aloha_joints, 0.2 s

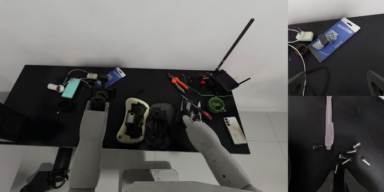R joints 5 -18 23 89 -58 -39 -47, 479 -196 19, 40 -11 -91, -25 -97 1, 15. L joints -6 9 -1 -97 -1 39 0, 596 283 174, 79 7 -61, -3 -99 -16, 89. Torso joints -65. Base. Camera 161 61 893, 47 0 -88, 0 -100 0
[-0.102, 0.156, -0.015, -1.693, -0.015, 0.689, 0.004, 0.99, 0.087, -0.311, 0.395, 1.548, -1.007, -0.679, -0.829, 0.16, -0.065, 0.000, 0.000, 0.000]

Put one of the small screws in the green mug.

[-0.102, 0.156, -0.015, -1.693, -0.015, 0.689, 0.004, 0.99, 0.086, -0.311, 0.398, 1.542, -1.005, -0.678, -0.826, 0.18, -0.065, 0.000, 0.000, 0.000]
